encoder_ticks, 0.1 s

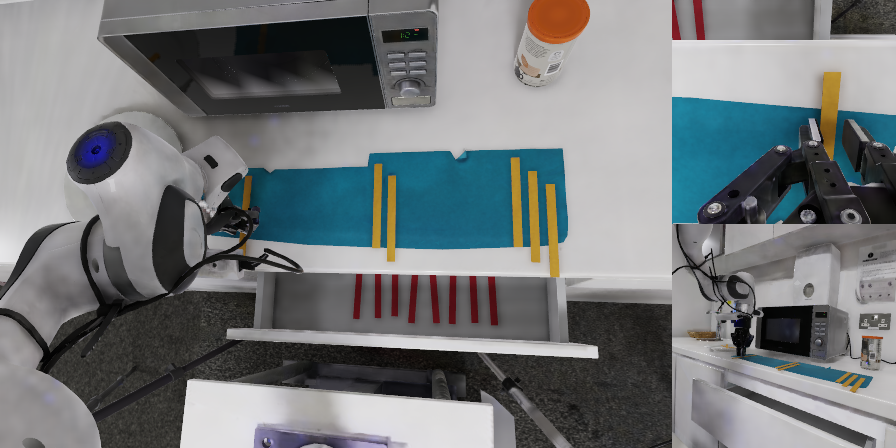R joints 1 -9 13 -144 4 135 11, 433 113 21, -1 0 -100, -1 100 0, 24. Camera 293 -198 714, 20 21 -96, 5 -98 -20
2060,1941,2200,408,2098,3584,2171,24

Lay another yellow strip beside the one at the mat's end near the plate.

2060,1940,2204,409,2093,3583,2175,24
